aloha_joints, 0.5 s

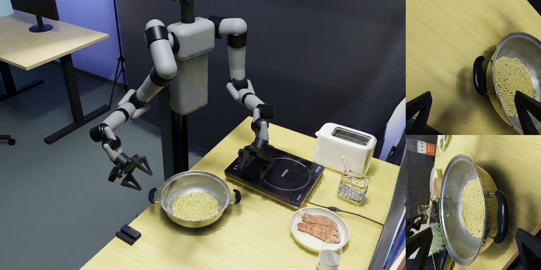R joints 42 13 71 -114 71 82 -30, 252 -429 137, 84 26 -48, -37 -39 -85, 89. L joints 0 4 -25 -103 14 60 -22, 508 -100 152, 29 -73 -62, -62 -64 46, 89. Torso joints 720. Base. Camera 1218 -1016 1107, -61 56 -56, 68 73 0
[0.005, 0.070, -0.444, -1.805, 0.253, 1.051, -0.384, 0.99, 0.725, 0.230, 1.246, -1.996, 1.235, 1.424, -0.521, 0.99, 0.720, 0.000, 0.000, 0.000]

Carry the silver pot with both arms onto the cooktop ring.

[0.026, 0.008, -0.482, -1.691, 0.213, 0.959, -0.375, 0.39, 0.785, 0.283, 1.197, -1.939, 1.216, 1.335, -0.598, 0.49, 0.720, 0.000, 0.000, -0.001]
